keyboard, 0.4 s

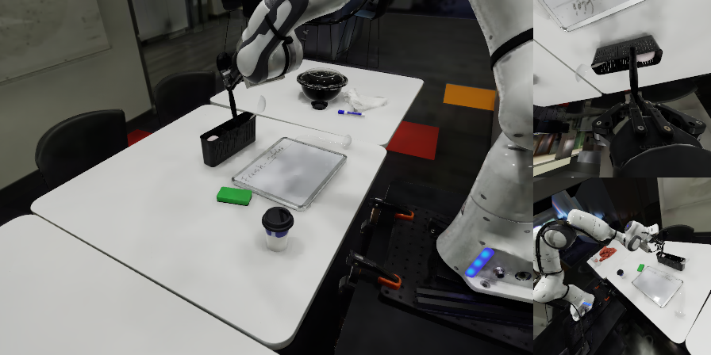R -122 387 1050, -44 76 48, -77 -4 -64, 13. Camera 663, 0 59 81, 100 1 0

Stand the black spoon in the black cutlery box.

> d2 r3 w28 i1 j1 x12
